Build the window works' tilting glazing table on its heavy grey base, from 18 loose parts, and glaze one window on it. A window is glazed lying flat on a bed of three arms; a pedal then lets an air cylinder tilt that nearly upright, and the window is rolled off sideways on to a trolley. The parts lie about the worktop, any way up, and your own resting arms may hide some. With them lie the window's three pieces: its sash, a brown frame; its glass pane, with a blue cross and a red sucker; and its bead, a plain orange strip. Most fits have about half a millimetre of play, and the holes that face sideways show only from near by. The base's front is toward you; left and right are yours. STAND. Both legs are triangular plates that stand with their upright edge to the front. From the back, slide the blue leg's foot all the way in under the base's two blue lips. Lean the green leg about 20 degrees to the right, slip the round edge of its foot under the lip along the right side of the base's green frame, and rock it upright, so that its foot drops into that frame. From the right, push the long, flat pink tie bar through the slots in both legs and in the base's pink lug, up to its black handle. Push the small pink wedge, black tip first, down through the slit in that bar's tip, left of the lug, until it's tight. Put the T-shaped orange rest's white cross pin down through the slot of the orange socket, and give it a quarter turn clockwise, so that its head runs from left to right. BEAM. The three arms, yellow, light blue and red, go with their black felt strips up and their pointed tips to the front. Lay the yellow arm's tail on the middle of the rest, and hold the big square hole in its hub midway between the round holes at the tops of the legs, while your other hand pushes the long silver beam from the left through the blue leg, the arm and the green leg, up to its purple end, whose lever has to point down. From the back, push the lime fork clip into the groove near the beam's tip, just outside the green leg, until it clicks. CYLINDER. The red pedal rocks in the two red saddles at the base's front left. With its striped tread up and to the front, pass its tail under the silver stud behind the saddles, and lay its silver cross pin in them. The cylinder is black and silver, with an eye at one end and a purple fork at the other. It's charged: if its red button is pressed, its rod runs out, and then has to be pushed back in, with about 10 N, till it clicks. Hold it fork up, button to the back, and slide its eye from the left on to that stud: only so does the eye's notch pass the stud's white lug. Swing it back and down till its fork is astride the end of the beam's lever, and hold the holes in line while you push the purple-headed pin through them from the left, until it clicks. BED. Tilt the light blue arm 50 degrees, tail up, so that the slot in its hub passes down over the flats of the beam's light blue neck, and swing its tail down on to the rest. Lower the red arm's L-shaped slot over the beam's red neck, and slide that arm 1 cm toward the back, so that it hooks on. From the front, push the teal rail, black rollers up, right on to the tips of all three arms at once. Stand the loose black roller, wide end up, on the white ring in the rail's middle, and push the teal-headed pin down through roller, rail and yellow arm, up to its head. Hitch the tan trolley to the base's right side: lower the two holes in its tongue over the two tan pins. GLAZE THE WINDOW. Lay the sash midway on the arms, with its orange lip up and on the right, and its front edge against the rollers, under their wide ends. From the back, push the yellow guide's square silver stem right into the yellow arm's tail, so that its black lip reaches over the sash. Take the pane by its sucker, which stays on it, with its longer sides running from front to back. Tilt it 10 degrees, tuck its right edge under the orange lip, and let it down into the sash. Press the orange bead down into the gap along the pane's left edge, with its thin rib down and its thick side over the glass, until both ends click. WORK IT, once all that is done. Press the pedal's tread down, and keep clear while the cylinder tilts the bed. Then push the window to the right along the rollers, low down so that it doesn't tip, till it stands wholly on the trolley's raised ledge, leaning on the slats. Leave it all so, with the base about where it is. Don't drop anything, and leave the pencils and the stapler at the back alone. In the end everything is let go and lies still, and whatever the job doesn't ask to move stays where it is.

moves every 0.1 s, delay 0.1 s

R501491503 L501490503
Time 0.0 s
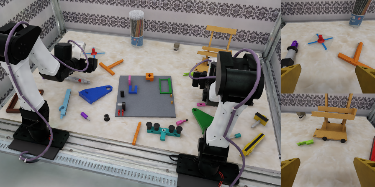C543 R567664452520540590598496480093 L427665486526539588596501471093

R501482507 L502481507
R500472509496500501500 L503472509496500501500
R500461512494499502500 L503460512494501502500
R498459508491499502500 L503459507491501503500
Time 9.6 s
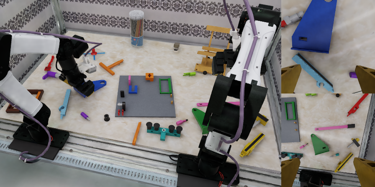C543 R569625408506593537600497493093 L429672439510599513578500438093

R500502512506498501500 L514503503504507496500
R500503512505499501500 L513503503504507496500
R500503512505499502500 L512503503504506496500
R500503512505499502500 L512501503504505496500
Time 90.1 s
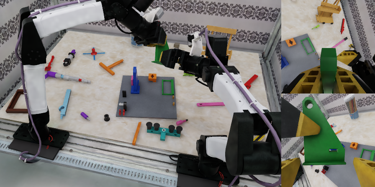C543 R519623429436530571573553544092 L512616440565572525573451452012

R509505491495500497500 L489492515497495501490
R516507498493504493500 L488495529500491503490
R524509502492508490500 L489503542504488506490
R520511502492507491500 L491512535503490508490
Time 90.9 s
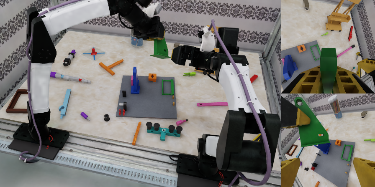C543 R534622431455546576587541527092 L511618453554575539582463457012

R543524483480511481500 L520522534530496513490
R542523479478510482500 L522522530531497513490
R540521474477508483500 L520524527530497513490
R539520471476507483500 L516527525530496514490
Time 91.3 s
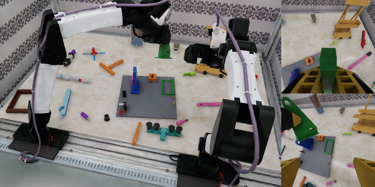C543 R548624430475563574596526510092 L518626459545569556586484451012

R536518467476506485500 L513528521529494515490
R533516464476505486500 L512526518528494515490
R528513464477504488500 L510524514528493515490
R523512465478503490500 L507524511527492515490
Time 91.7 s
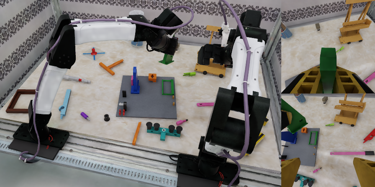C543 R560624424493577564599511499092 L524634462536560572587507450012

R517511468480502493500 L503525508527490515490
R514511469482502495500 L501525505527489515490
R510511472484501497500 L497526500527488515490
R508510474485501498500 L494526497526486514490
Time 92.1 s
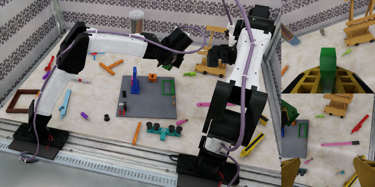C543 R567624418502584555600501495092 L528642461526547585586528458012

R505510477486500499500 L491526493526484512490
R503509479487500500500 L488527490526482511490
R501509480489500500500 L486527488523482508490
R500509482490501501500 L485525488520483504490
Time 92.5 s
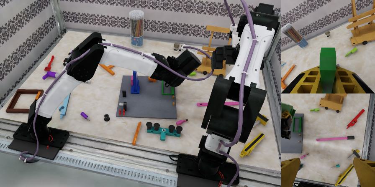C543 R569623416504587549600498495092 L530651456514530594586543473012

R499509483491501502500 L484519492516485502490
R498508486492501502500 L485514495513486496490
R497508487493500502500 L487512497511486491490
R496508489493500503500 L489510498510487490490
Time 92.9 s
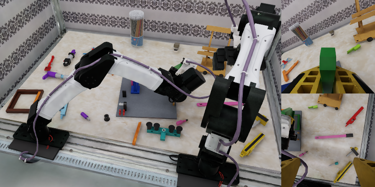C543 R570623414506588547600496495092 L529657453507521597589543484012

R496508489493500503500 L491508498509489490490
R496508489493500503500 L490505498509490493490
R497507490495500502500 L490503498508491495490
R497505493496500502500 L491504499507492497490
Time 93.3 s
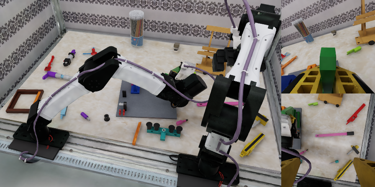C543 R569625412504590544600498495092 L529659452503517598593534491012

R498503496 L491507500506494499490
R499502498 L490509500506494502490
L490512500505495503490
L489515500505495504490
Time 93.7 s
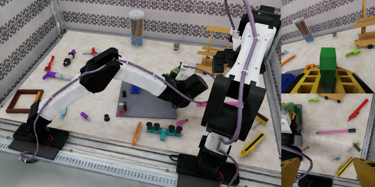C543 R569625411503591542600499495092 L530659452503516599595530492012

L489515500505495504490
L489512500505495504490
L488511499505495505490
L487510499505495506490
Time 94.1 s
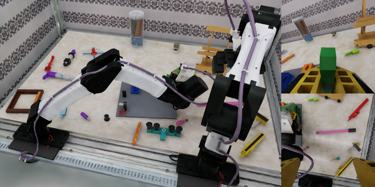C543 R569626411503591541600499495092 L530660452503516599596528492012

L487511499505495506490
L487511500504495506490
L488510499504495506490
L491507500503497505490
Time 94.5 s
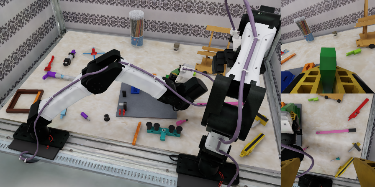C543 R569626411503591541600499495092 L529662452500514599595530496012

L493503499502498504490
L496500500
L500496500
L501496500
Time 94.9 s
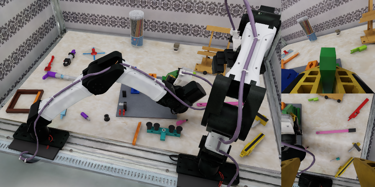C543 R569626411503591541600499495092 L527664452498512599594534498012

L502497500
L502497500
L502497500
L501497500
L501497500
L502497500
L502497500
L502501499
L503504498
L503505496
L503507495
L502509494499500500490
